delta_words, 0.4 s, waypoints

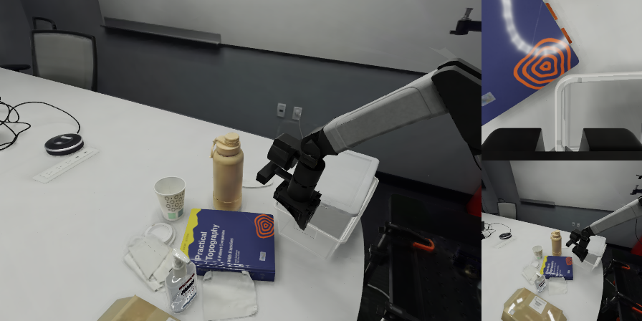R 185 517 466, -9 99 13, 61 -5 79, 7. Camera 619, 3 57 82, 100 -4 0

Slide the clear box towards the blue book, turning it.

R left 11 up 3 near 21 tipnear 2 cw 4 tipleft 2 close 7
